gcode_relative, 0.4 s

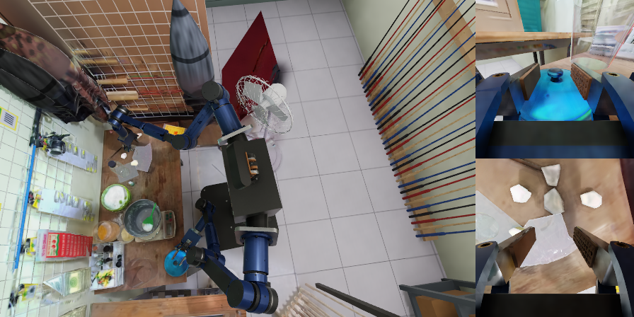R 563 -466 87, 7 -7 -99, -56 -83 2, 55. L 384 246 41, 70 69 -18, 70 -71 0, 45. Camera 47 254 1516, -7 -34 -94, -98 19 0

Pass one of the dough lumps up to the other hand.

T1 G91 G1 X26.4 Y-23.5 Z-22.6 A-2.8 B-4.0 C0.3 S55.4
T2 G91 G1 X-5.8 Y-6.5 Z38.1 A0.0 B0.0 C0.0 S46.4
